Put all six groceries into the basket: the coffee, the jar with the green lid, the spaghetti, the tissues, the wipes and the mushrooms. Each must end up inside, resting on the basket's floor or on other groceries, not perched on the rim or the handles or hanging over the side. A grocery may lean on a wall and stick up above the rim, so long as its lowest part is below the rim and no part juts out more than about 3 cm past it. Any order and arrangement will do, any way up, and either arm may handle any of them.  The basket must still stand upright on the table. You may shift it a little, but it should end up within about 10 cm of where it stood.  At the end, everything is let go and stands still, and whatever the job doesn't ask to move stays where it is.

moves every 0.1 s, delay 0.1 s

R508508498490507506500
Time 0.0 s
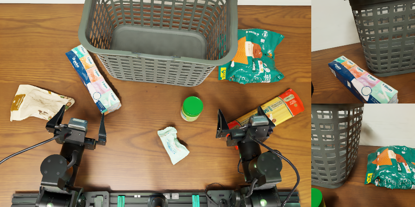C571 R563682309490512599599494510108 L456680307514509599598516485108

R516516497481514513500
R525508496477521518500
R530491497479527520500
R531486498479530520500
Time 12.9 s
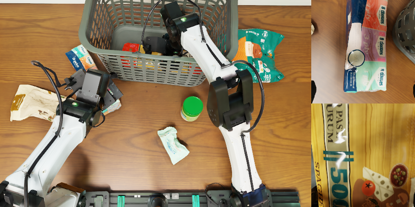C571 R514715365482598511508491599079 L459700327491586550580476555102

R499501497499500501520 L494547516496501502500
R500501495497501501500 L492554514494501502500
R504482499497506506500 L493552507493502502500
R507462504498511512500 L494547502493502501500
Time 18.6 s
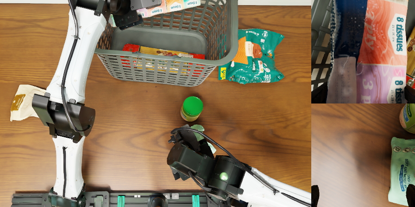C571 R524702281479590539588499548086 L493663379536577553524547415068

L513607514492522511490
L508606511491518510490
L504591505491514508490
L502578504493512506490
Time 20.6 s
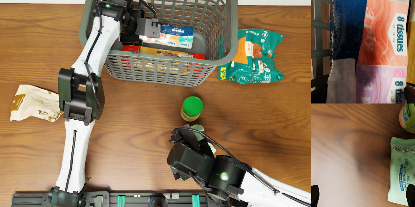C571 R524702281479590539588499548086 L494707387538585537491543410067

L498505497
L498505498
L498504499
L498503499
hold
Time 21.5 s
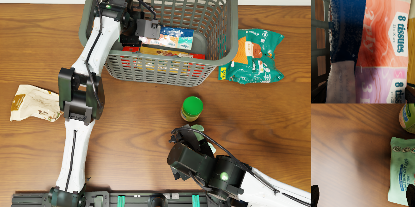C571 R524702281479590539588499548086 L494708386537586536491542410067

R521498501503502495500 L500499501500500500524
R543496502506503490500 L500499501500500500524
R553495504509504488500 L500499500500499499520
R556501505510503485500 L502496500499497497500
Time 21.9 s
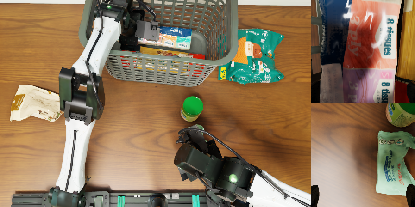C571 R532700280484590541589495545086 L493709386534587535488541410090

R534521512506501488500 L499482495497491496500
R512537519502499492500 L496467491496486495500
R503549522499497493500 L492445490497479492500
R505557518496495492500 L491423492501474491500
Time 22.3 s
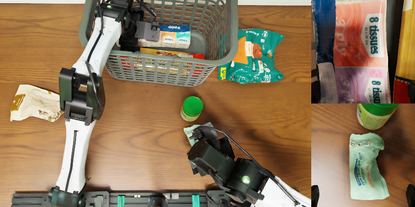C571 R540704287490586550591487539086 L491709384530590533492537407091

R506551512496494493500 L491398495506468487500
R505544507495494494500 L491376497511465484500
R505533502495495495500 L487361499517461479500
R504525499496495496500 L481357498519458476500
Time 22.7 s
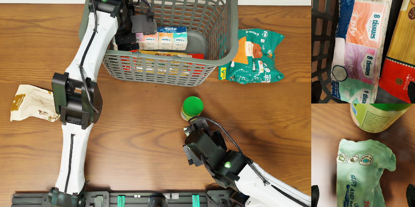C571 R540718294493587549590484540086 L486695379521592534517531407091

R504518495496496497500 L474369487515457473508
R504513494497497497500 L467382480513456470508
R504510494497498497460 L462396467509457466511
R503509494497498498460 L462405455506459462508
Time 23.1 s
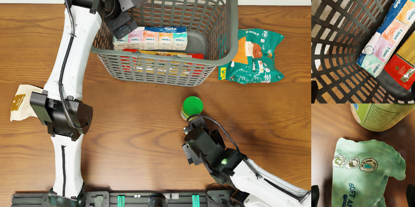C571 R540721294493587548589483542075 L479664376518584552556534425100

R503509494498498498460 L461423450502460460506
R503508494498498498460 L461438449500461458500
R504509494498498498460 L461458450496463460500
R504508494497499498460 L462470451495465462500
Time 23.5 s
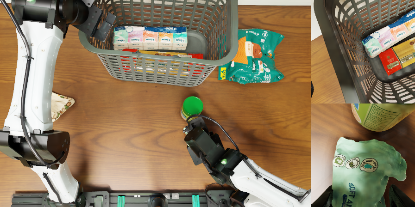C571 R540722294493587548589483543051 L462648362516580558589514456107

R504498494497499498490 L464479455495466464500
R503488495498499498490 L465484456495467466500
R501472497 L473486464496471471500
R497457502 L482488471498475476500
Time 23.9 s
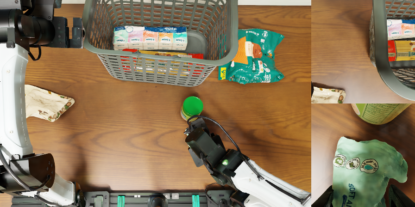C571 R542721292496589545588482544050 L445650350516583554599487492107

R490459509504500504490 L496484483502484482500
R484466516507500508490 L504479490505490486500
R487477513506500506490 L508474494507495489500
R491482510505500505490 L508472494508497491500
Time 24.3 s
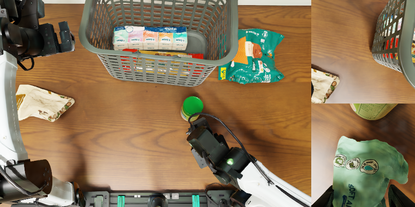C571 R543716290498591542587481545050 L440653345516585550597477509107

R491481511505501505490 L507472495508497492500
R491481511505501505490 L507472495508497492500
R493484510504501504490 L507475496508498493500
R496491506503501502490 L505481498506499495500
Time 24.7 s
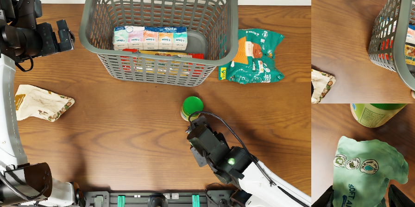C571 R541713292495589544588483545050 L440650344518583553595472511107

R499496502 L503489501504500497500
L501495503
R499498501 L500497504
R499499501 L499498503
